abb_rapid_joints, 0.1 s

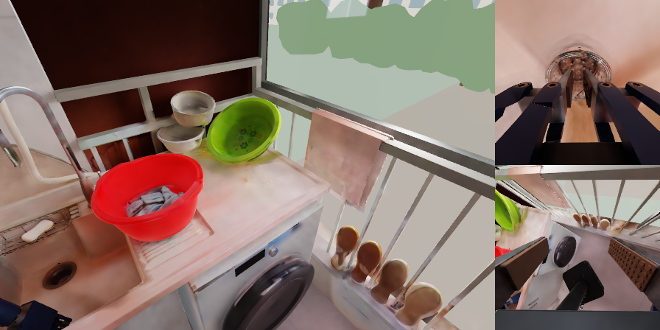R joints 98 -38 -144 -54 -144 -81, 246 -505 617, 55 1 -84, -51 -79 -35, 75. L joints 67 19 -86 19 -22 128, 284 526 35, 5 -34 -94, 99 17 0, 14. Torso joints 149. Base. Camera 15 -1 868, 81 1 -58, 0 -100 -1
T_ROB_R: MoveAbsJ [98.2,-38.5,-144.3,-53.7,-143.6,-81.5], vmax, fine, tool0;
T_ROB_R: g_MoveTo 75.4;
T_ROB_L: MoveAbsJ [67.3,18.9,-85.5,19.4,-21.6,128.1], vmax, fine, tool0;
T_ROB_L: g_MoveTo 13.5;
Set_torso [148.9];
Set_base [0.0,0.0,0.0];

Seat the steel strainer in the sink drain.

T_ROB_L: MoveAbsJ [67.3,19.5,-85.1,19.4,-21.5,128.1], vmax, fine, tool0;
T_ROB_L: g_MoveTo 46.1;
